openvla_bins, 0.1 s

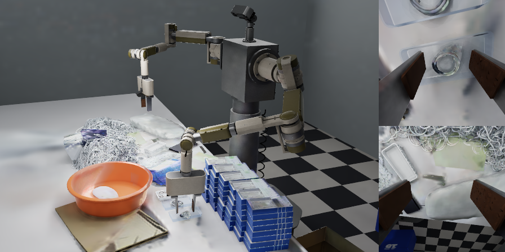R -246 -110 2251, 1 94 34, -47 -30 83, 78. L -18 330 1572, -3 89 46, 98 -6 17, 58. Camera 883, 0 -94 -34

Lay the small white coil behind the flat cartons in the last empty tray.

128 128 128 128 128 128 236 126 113 130 128 128 128 174
